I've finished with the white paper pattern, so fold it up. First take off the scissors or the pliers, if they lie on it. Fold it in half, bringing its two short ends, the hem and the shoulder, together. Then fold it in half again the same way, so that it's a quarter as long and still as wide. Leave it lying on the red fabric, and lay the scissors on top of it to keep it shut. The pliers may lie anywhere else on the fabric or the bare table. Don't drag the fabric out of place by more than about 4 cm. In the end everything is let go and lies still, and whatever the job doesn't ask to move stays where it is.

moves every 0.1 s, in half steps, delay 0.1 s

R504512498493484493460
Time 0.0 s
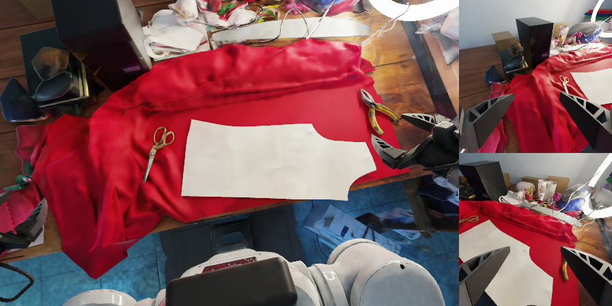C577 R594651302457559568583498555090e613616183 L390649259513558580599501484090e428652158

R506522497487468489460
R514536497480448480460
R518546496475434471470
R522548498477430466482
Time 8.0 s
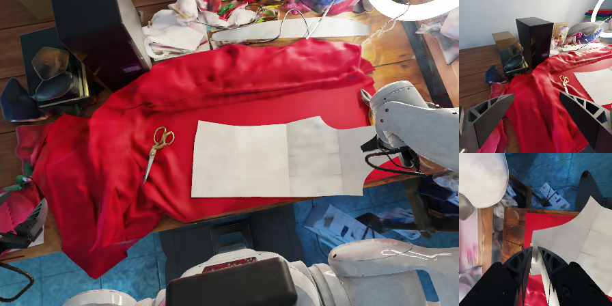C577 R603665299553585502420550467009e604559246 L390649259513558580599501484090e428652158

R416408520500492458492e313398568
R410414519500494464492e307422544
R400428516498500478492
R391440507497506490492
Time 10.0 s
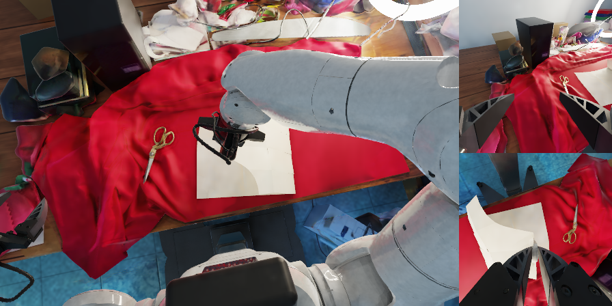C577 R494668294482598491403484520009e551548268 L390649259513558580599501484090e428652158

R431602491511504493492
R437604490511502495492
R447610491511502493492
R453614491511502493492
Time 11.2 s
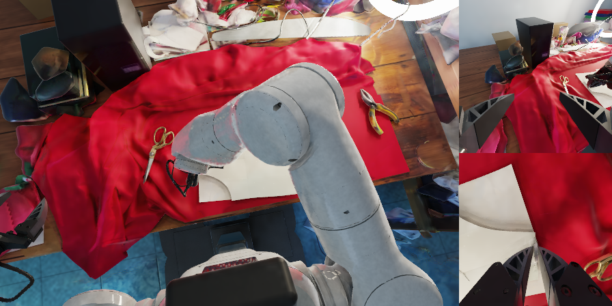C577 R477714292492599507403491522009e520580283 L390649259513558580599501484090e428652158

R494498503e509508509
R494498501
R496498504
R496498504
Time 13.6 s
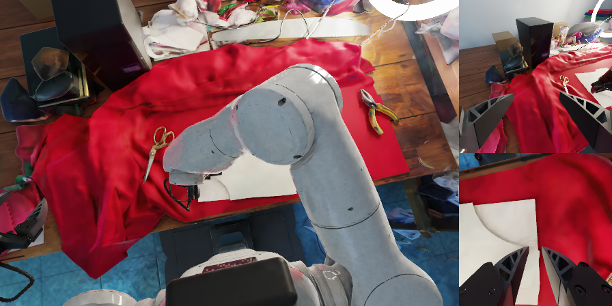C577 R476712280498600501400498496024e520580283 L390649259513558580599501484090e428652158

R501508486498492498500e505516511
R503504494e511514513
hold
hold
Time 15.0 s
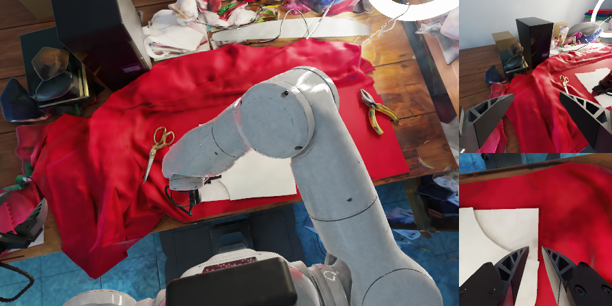C577 R476715278499600500400499492024e521585285 L390649259513558580599501484090e428652158

R500506504
R500508502
R500506502
R500506502e505512507
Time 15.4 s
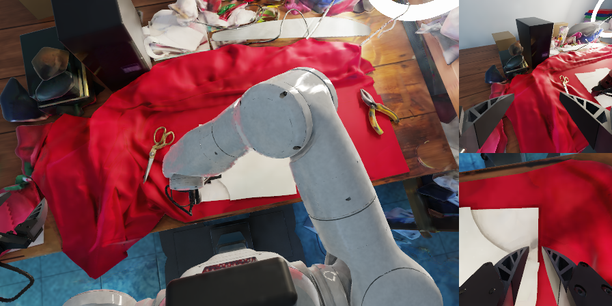C577 R476716278499600500400499492024e521586286 L390649259513558580599501484090e428652158

R500506502e505512507
R498504500
R498506500
R500500500
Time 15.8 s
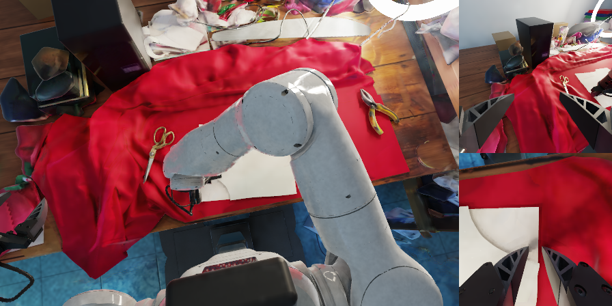C577 R476717278499600500400499492025e522587286 L390649259513558580599501484090e428652158

hold
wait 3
R500500500500500500476
R500500500500500500476
R502500500500500500487
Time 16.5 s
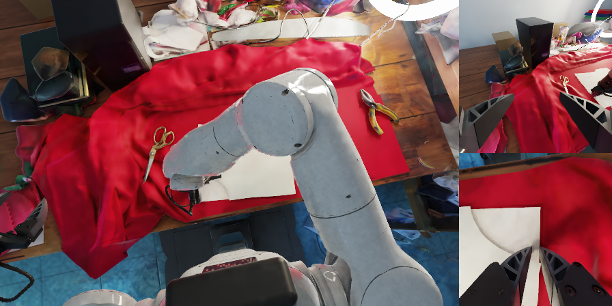C577 R476716278499600500400499492009e522587286 L390649259513558580599501484090e428652158

R504500500500500498492
R502500500500500498492
R500500500500500500492
hold
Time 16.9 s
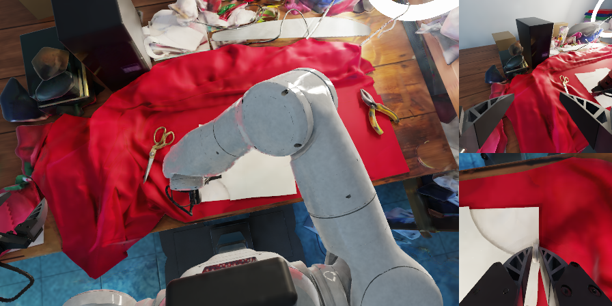C577 R477716278500600500400500492009e522587286 L390649259513558580599501484090e428652158

hold
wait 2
R502480500 L500500500500500500460
R504462500 L500500500500500500460
R510432501 L509508507494514501461
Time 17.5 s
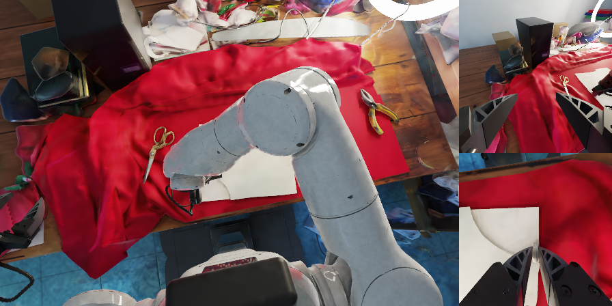C577 R477713278499600500400499492009e524583286 L390649259513558580599501484058e426649157

R516414500498500500492 L519514512488530503480e444436478
R528398503 L530524521479548508492e407402485
R538392504498498500492 L536538522469558511500
R552392505 L542540526468564515500
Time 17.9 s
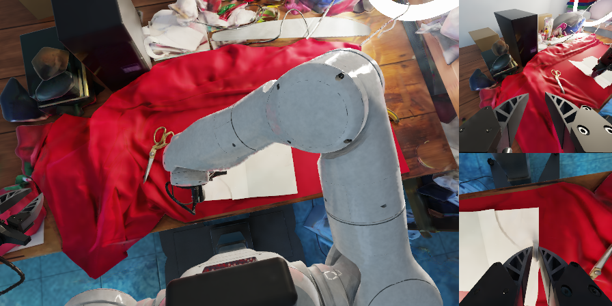C577 R483694278500600499400500492009e535569283 L396653262533568566589501455039e413637158

R558396506 L539536528472566517500
R568402507e591422455 L539534528476566520500e407400567
R570406507498498502492e594430445 L539534528478564524500e418398578
R581412510 L540538526479564526500
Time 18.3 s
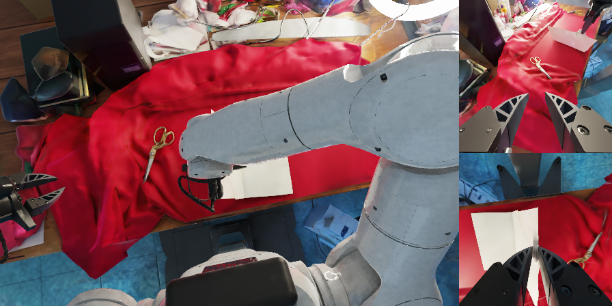C577 R496674279500600497400499490009e553555275 L403660268545582535560502420039e395620171

R585416512 L540538526481566526500
R591424511 L540536526485566529500
R595432511 L540534526489566529500
R603448512500500500492 L539532528493564529500
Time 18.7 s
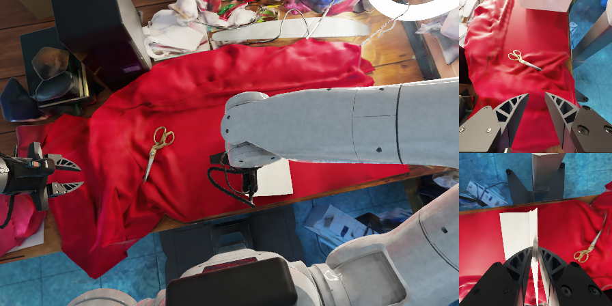C577 R514658282500600497401500490009e576549263 L411667273537593507516501401039e386607190

R607460512e612510426 L537532530497564530500
R611486511500500502492e605526432 L539534528501566530500
R613510511 L539534528503566530500
R606540506500500500492 L541534528507564527500
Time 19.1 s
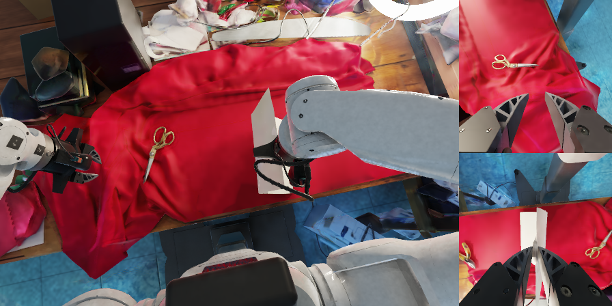C577 R537655285500600498401500488009e598554252 L418673280516599496471501404039e384599207

R598558506 L543534530510566525500
R580580500 L543534528508568519500
R566594498500500502492 L545534529507570513500
R533606493 L545536529504568504500e520474564
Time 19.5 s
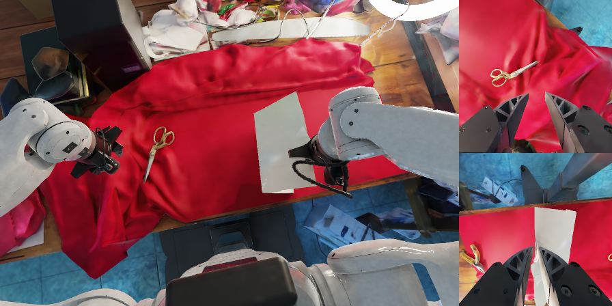C577 R555669287501600500401501487009e612568250 L426680287500600500429500429039e386594221

R507614491 L545538529500570502500e524474567
R481618486 L537534534500570504500
R467616487 L543534534500570502500
R467600489 L543538528498568500500
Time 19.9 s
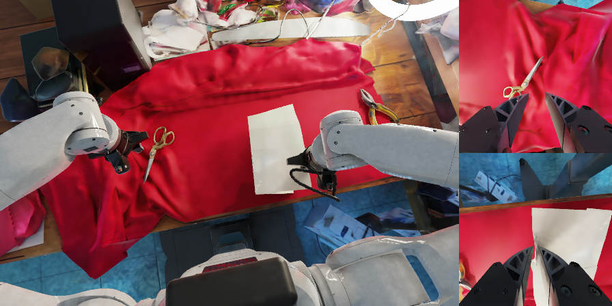C577 R553692286499600500401500488009e613581260 L434687293500600501404500473039e391591233

R479586492 L543538528498568500500
R488568495 L530550521498558500500e529502553
R494556495e461512548 L521560512498546500500e526504545
R498540496e471508533 L504554500498528502500
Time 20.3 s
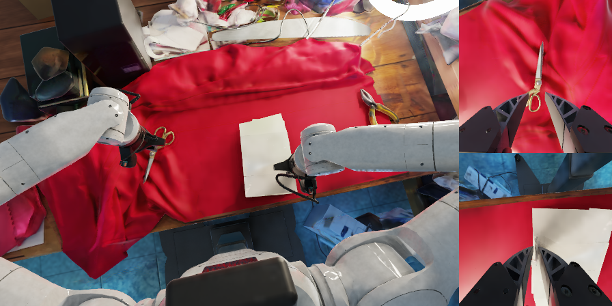C577 R549707286499600500401499488009e606586273 L441696298500600501401500516039e395593243

R500530496 L502544498498514502500
R502516496 L500526496e511496513
R502508498 L502508496e507488509
hold
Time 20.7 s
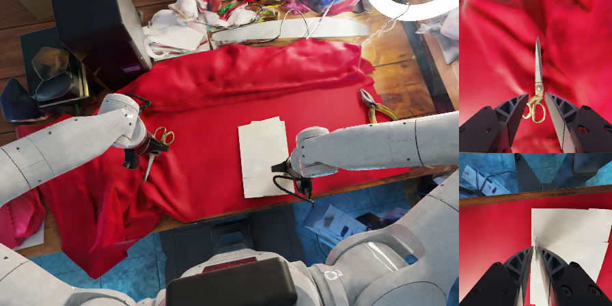C577 R549710285500600499401500487009e603587277 L441702298500600499402500521039e398594246

hold
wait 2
L500504500
L500506500
L500506500498498500500
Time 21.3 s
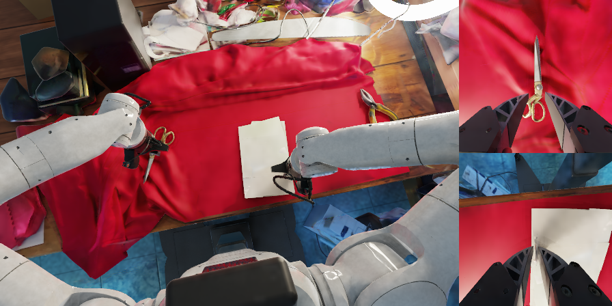C577 R549710285500600499401500487009e603588277 L441702298499600500402499522039e399592247

L500506500e522470520
L498508500496498500500e528462525
L491502505
L495500506
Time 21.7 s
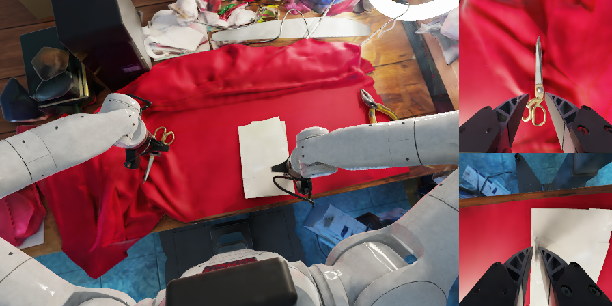C577 R549710285500600499401500487009e603588277 L441703298500600497402500520039e402589250

L500504502498500502500
L500504502e522480518
L498506500e524476518
L494504503498500502500
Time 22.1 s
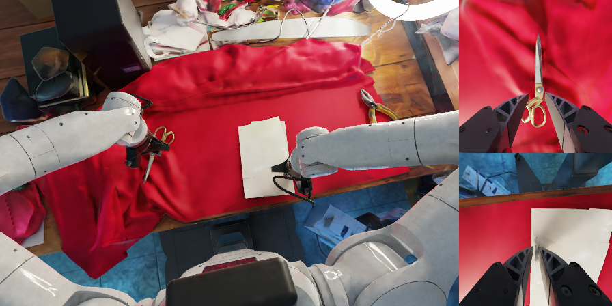C577 R549710285500600499401500487009e603588277 L441704298499600496402500520039e404587252

L496504504
L500506502496498502500
L500506498e517488514
L498506500e519484512
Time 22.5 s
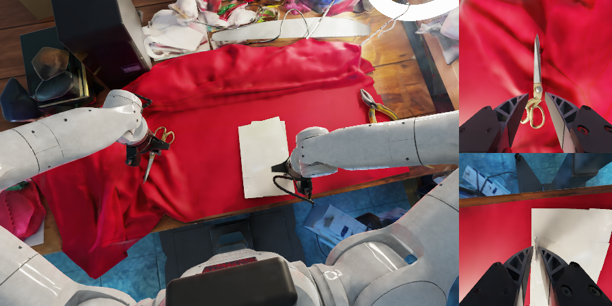C577 R549710285500600499401500487009e603588277 L441705298499600494402500520039e406586254

L496502502
L498504502498500500500
L500506502
L500506500496498500500e519492514
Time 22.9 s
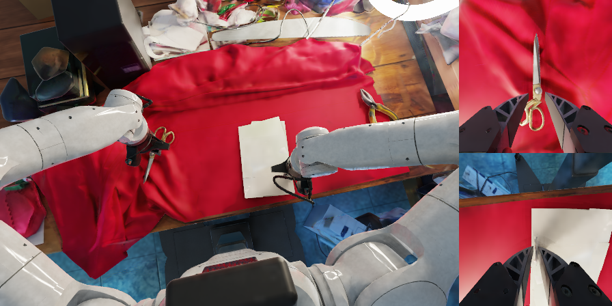C577 R549710285500600499401500487009e603588277 L440706298498600493402500519039e409584256

L500506500e523488516
L495502506
L498504504
L500504502
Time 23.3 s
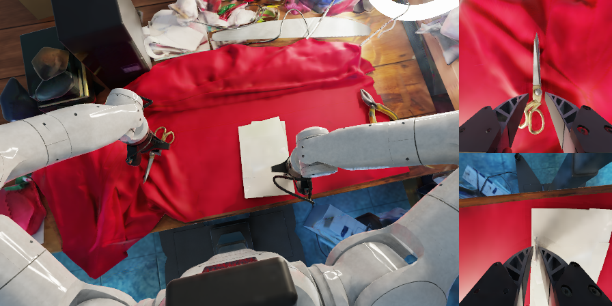C577 R549710285500600499401500487009e603588277 L440707298498600492402500519039e411583257

L500506500
L500508500e515494510
L500506500e517492512
L498502502
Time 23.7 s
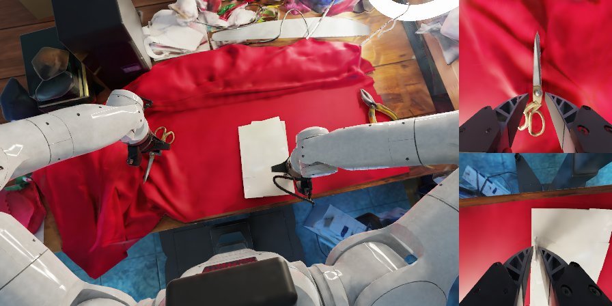C577 R549710285500600499401500487009e603588277 L440708298499600491402500519039e412583258

L500504502
L500506502
L500506500
L500506500e513496509
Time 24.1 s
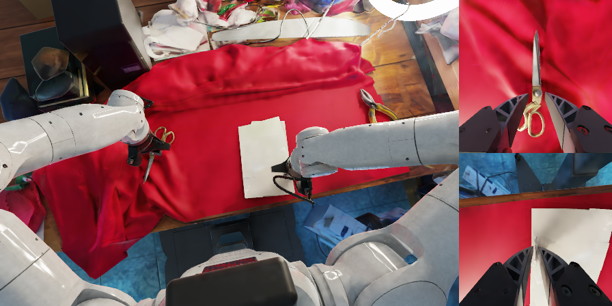C577 R549710285500600499401500487009e603588277 L440709298498600492402500519039e414582259

L500506500e515496510
L500506500
L500504502
L500504502
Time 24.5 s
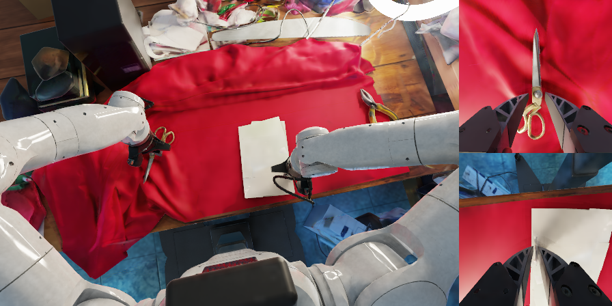C577 R549710285500600499401500487009e603588277 L440710298498600492402500519039e415582260

L500506500
L500508500
L500500500
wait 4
L500498500500500500462
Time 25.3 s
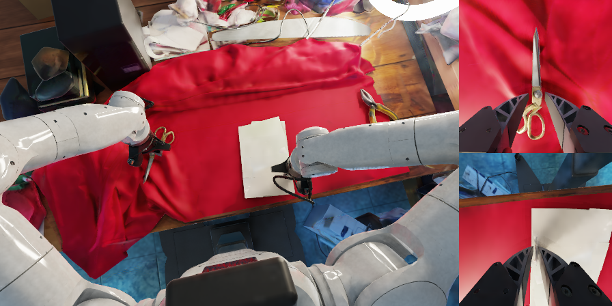C577 R549710285500600499401500487009e603588277 L440710298498600492402500519039e415582260

L500498500500500500462
L502498498500500500476
L500500498500500500484
L500500500500500500484
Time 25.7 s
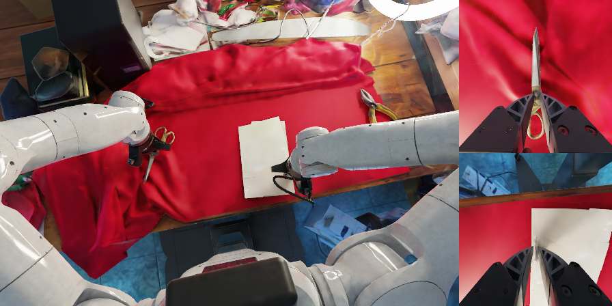C577 R549710285500600499401500487009e603588277 L440710298499600492402500519017e415581260

L498500500500500500484
hold
L498482500
L500466500
L510436505506498501490
L518418506510496499490
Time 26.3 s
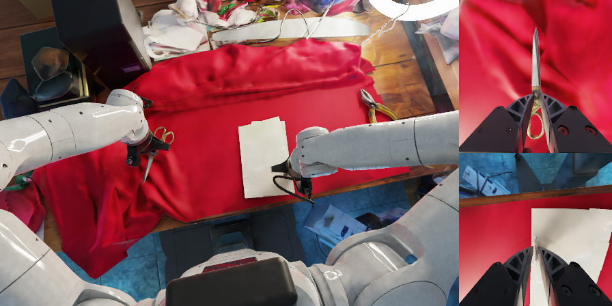C577 R549710285500600499401500487009e603588277 L441704297498600492402500518017e415578257

L521426508514496497490
L521444510514494499490
L514470503508496499490
L506486505
